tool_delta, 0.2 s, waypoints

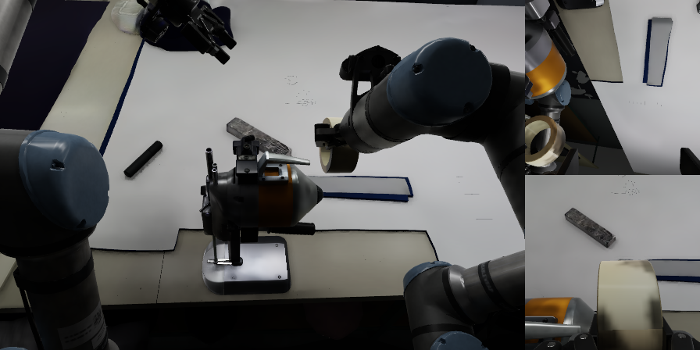R 164 424 443, -2 82 57, 100 0 4, 49. L -49 402 685, 74 64 -19, 11 17 98, 87. Camera 896, 4 76 65, 100 -5 0

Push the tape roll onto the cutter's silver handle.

R484495487500501499460 L500500500500500500501
